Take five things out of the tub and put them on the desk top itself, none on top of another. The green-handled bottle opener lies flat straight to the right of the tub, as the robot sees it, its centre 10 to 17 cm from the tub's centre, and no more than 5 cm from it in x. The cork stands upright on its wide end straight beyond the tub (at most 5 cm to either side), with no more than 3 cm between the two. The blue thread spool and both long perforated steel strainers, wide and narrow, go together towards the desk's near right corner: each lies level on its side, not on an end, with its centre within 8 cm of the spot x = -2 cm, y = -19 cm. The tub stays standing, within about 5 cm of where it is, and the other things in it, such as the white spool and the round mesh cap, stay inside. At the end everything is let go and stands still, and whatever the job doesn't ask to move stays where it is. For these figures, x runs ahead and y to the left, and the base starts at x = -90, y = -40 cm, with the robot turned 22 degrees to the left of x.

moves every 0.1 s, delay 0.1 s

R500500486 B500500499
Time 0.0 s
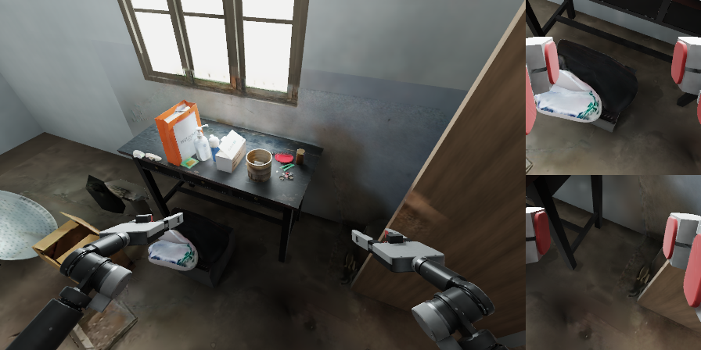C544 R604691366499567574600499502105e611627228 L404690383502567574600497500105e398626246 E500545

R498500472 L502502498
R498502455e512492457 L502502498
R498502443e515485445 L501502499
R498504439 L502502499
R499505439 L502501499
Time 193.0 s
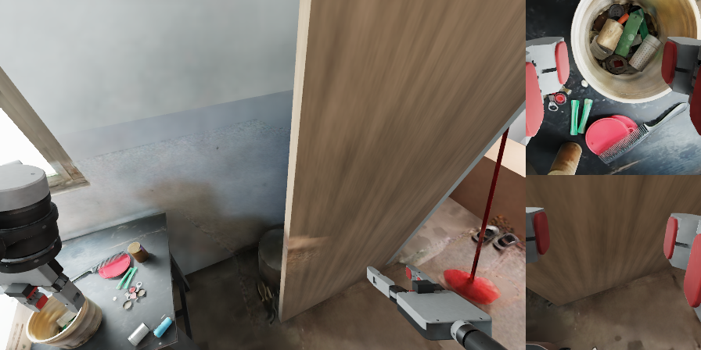C545 R601686326500567574600499500106e610615190 L351684303494599486401496512086e412578293 E500545

L483496493493535499496e497523493
L481496493493535500495
L490498496496518501500
hold
hold
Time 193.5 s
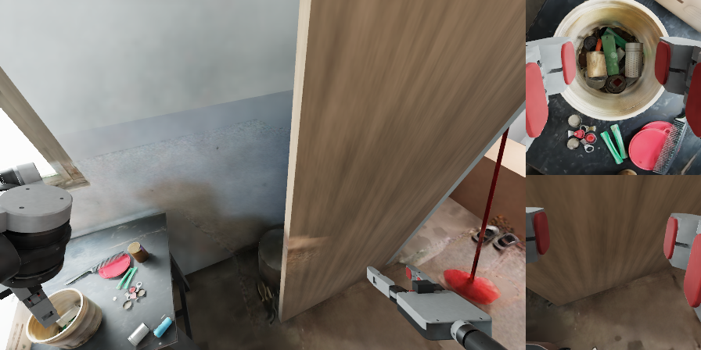C545 R601686326500567574600499500106e610615190 L344683300486597481419500559079e411585291 E500545

hold
hold
hold
hold
hold
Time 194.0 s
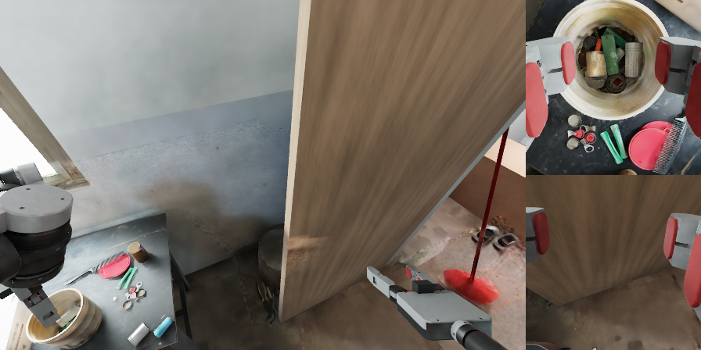C545 R601686326500567574600499500106e610615190 L344683300486597481419500559079e411585291 E500545

hold
hold
hold
hold
hold
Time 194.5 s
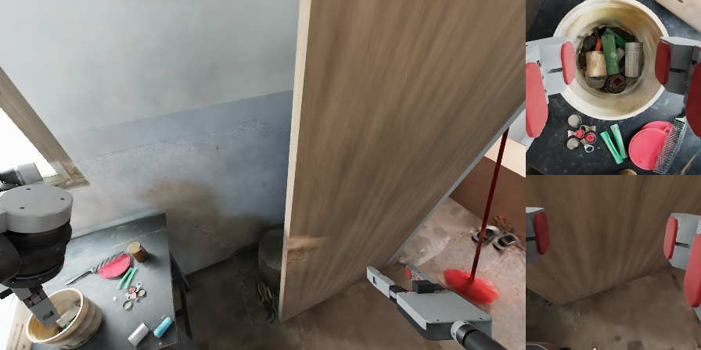C545 R601686326500567574600499500106e610615190 L344683300486597481419500559079e411585291 E500545

hold
hold
hold
L502500496501520498500
L503501492502540496500
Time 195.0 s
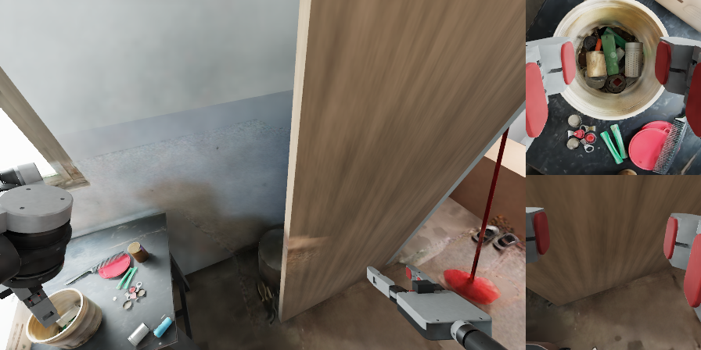C545 R601686326500567574600499500106e610615190 L343682300485597482424500565078e412586291 E500545

L504502491502542495500
L504502491503542495500e509516489
L503501491503542496500e502518489
L503502489502542496500
L502502491502543496500
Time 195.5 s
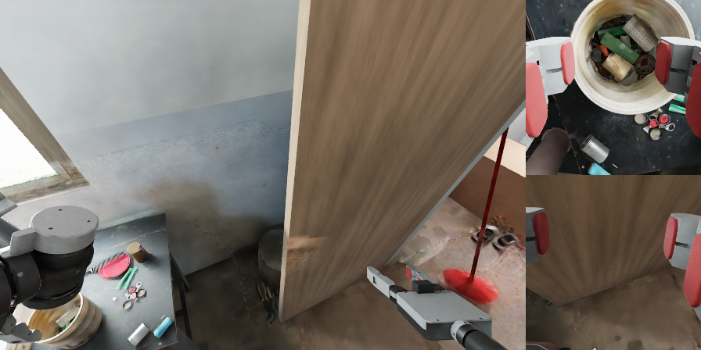C545 R601686326500567574600499500106e610615190 L345683295486599499497500600079e417592286 E500545

L501502491503542496500
L501501491503542496500
L501501490502542496500
L501501490499542497500
L500501490497543498500
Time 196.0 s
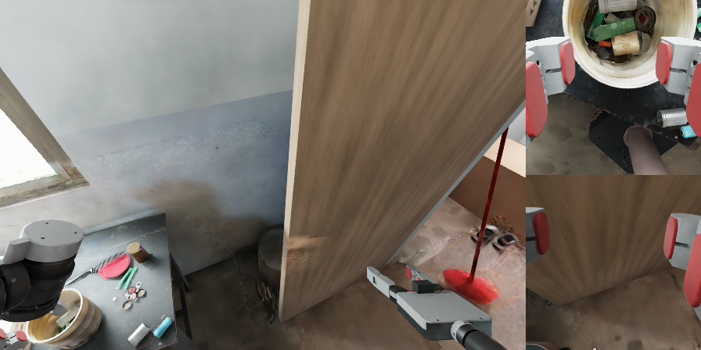C545 R601686326500567574600499501106e610615190 L347684291499600510573494568079e405600283 E500545

L502501491496544498500e478516486
L501501490495543499500e482516485
L502502490495544499496
L501502492495543499494
L501502493495543499500
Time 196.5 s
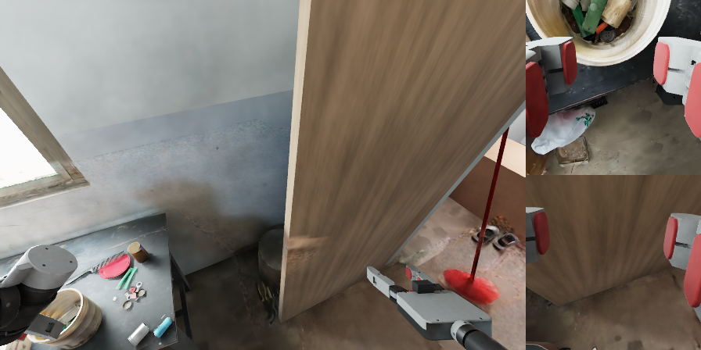C544 R601686326500567574600499500106e610615190 L349685286507600499599493490075e395607277 E500545

L502502493495544499500
L502503493495543499500
L502504494495543499500
L502511494497528499500
L502517493498513500500e501512484
